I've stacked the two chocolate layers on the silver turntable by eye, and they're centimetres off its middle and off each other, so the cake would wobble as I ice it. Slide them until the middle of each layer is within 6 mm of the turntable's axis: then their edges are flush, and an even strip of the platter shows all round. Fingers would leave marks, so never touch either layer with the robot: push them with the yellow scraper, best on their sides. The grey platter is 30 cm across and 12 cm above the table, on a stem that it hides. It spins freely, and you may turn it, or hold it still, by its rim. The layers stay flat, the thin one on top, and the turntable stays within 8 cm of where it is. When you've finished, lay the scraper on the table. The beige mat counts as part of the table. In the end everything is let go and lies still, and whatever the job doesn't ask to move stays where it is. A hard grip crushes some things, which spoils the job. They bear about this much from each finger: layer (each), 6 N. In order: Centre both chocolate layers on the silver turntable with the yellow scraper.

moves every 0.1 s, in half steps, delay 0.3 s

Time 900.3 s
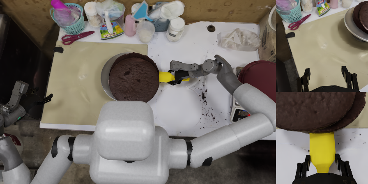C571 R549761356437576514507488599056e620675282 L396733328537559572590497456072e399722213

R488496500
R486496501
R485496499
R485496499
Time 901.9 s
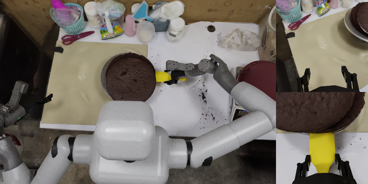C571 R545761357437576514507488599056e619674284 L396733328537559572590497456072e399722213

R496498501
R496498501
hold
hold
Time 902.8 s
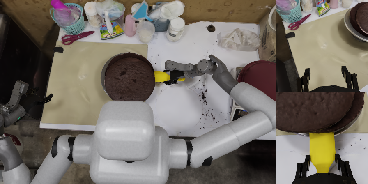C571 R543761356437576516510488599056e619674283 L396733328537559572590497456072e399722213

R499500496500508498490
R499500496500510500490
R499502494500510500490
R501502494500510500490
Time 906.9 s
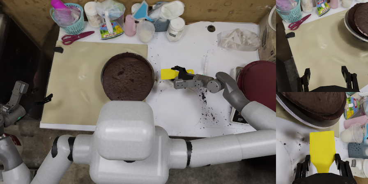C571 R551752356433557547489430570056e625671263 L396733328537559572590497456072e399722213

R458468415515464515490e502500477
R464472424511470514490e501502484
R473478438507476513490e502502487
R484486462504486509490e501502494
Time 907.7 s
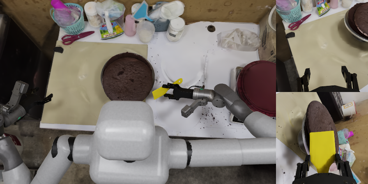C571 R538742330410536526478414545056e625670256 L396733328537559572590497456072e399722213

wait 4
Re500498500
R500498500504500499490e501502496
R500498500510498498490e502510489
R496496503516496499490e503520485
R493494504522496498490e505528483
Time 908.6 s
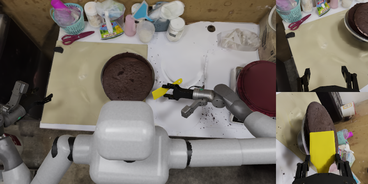C571 R538742330410536525478413544056e626671256 L396733328537559572590497456072e399722213

R489492504526494499490e504534481
R480488504531490500490e505540483
R470486504533488500490e504548489
R458482502537484501490e503552495
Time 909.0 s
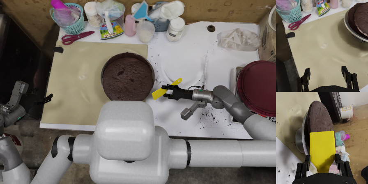C571 R537742330410534527475409533056e626674253 L396733328537559572590497456072e399722213

R447476500541480502490e501556504
R436474497545476501490e499554515
R427472490547472501490e497552525
R419470484549468500490e493550538
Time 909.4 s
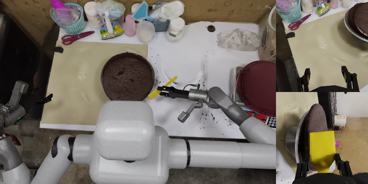C571 R531740329408529525472404508056e627684252 L396733328537559572590497456072e399722213

R416470478553464498490e491544549
R414472468555460497490e489536559
R417476462554456495490e485526566
R423482454554454493490e484516573
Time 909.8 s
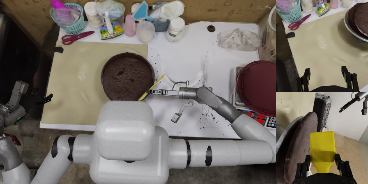C571 R517736326404524514473409470056e626694257 L396733328537559572590497456072e399722213

R433490452553454491490e482504573
R443500450553454489490e480492573
R456508452550454486490e480484571
R469514455546456485490e478476566
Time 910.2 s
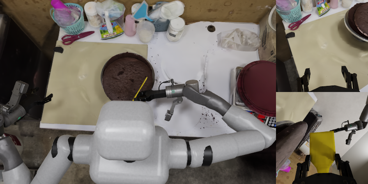C571 R501733318404528493484429431056e623699270 L396733328537559572590497456072e399722213

R480520463542460485490e479470559
R490522469538464484490e480468551
R497522476532470485490e482470542
R501520484526474489490e484474532
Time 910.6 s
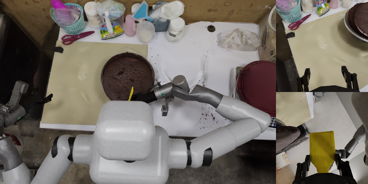C571 R493737308414544475507461408056e619695284 L396733328537559572590497456072e399722213

R502516489518482490490e489478525
R501510496511490494490e493486514
R502504498505494497490e497494507
hold
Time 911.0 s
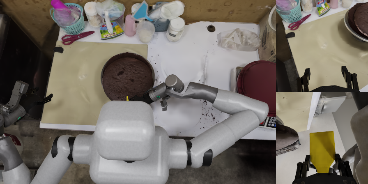C571 R493741305422555470519475405056e616691290 L396733328537559572590497456072e399722213

hold
hold
hold
hold
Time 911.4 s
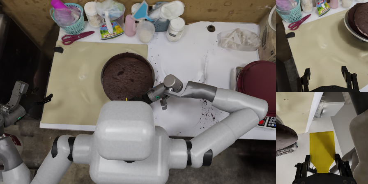C571 R493742304425558469522478405056e615690292 L396733328537559572590497456072e399722213

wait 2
R500506510
R502512518
R501514524
R500514522
R500510522
R500506522
R501502516
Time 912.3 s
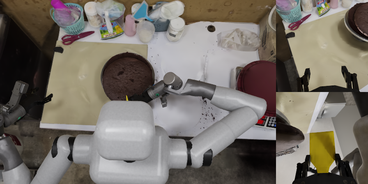C571 R494743308425558469523479405056e614690293 L396733328537559572590497456072e399722213

R501500514
R500500518
R500500522
R499500516
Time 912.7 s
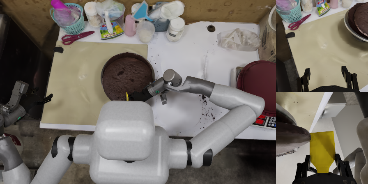C571 R494744311425558468523478405056e613690295 L396733328537559572590497456072e399722213

R499500516
R499500516
R502500518
R501500516
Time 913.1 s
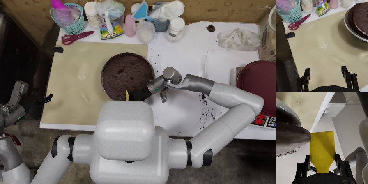C571 R494744314425558468523478405056e612690296 L396733328537559572590497456072e399722213

R499500516
R501500514
R500500512
R500500512
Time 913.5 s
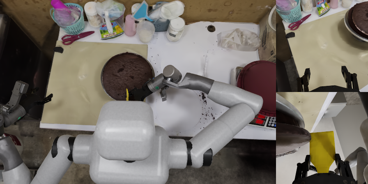C571 R494745316425558468523478405056e611690297 L396733328537559572590497456072e399722213

R500500512
R500500512
R500500512
R500500512
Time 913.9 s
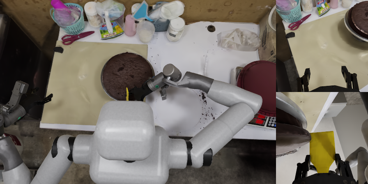C571 R494745317425558468523478405056e611690298 L396733328537559572590497456072e399722213

R500500512
R501500514
R500500512
R500500512
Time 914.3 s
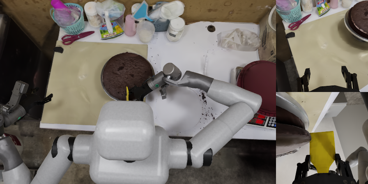C571 R494745318425558468523478405056e611690298 L396733328537559572590497456072e399722213

R500500512
R500500512
R500500510
R500500508
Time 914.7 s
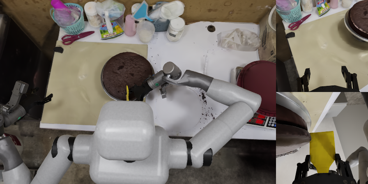C571 R494745319425558468523478405056e610690299 L396733328537559572590497456072e399722213

R499500506
R501498506
R501498506
R501500504
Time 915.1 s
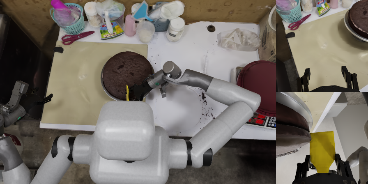C571 R494745320425558468523478405056e610690299 L396733328537559572590497456072e399722213

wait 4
R500502498504502501490
R500504498508500500490
R499504494508500500490
R499504494508500500490
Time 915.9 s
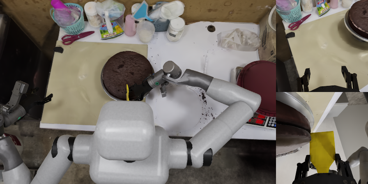C571 R494745321425558469522479405056e610690299 L396733328537559572590497456072e399722213

R501506494510500500490
R501506494508500500490
R499506496508500500490
R499508496510500498490
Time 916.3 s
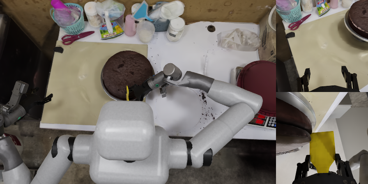C571 R494745321424560473522485404056e611690297 L396733328537559572590497456072e399722213

R499508496512500498490
R502506498508502498490
R502504500
hold
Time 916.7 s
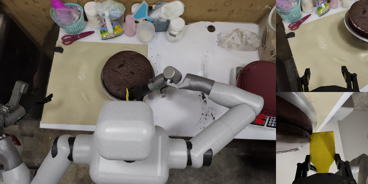C571 R494746320425561477523491403056e612690296 L396733328537559572590497456072e399722213

hold
hold
hold
hold
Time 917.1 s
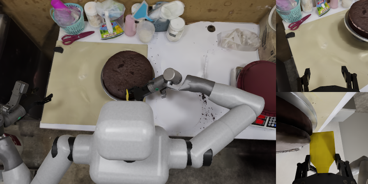C571 R494746319425562479522493403056e613690295 L396733328537559572590497456072e399722213

hold
R502502500504500501490
R502504498510500500490
R499502496512500500490
R498500492513498502490
R498500492510498500490
R497498495
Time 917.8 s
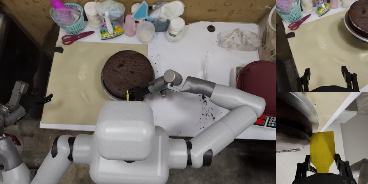C571 R494747319425563482522498402056e613690294 L396733328537559572590497456072e399722213

R497498496
R499498496
R499498496
R499496496
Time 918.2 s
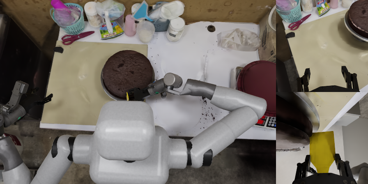C571 R494748319425565485522503402056e614690293 L396733328537559572590497456072e399722213

R497496496
R498498498
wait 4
R500492490
R500486480
R500488482
R500484488
R500476490
R500474490
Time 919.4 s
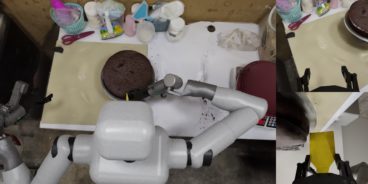C571 R494746317425564485523503403056e615689292 L396733328537559572590497456072e399722213

R501474494
R500472498
R500470502
R500470502
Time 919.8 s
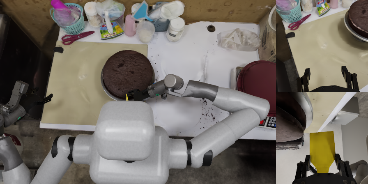C571 R494741315425564485522503403056e615687292 L396733328537559572590497456072e399722213

R500474500
R502480510502502500490
R502484520
R503486526500504500490
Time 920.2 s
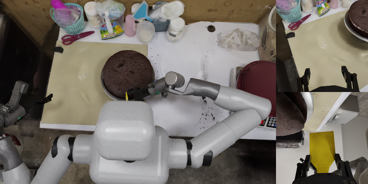C571 R493735315425564485522503403056e615685292 L396733328537559572590497456072e399722213

R501486526502506500490
R501486524
R499486527502504500490
R501488524
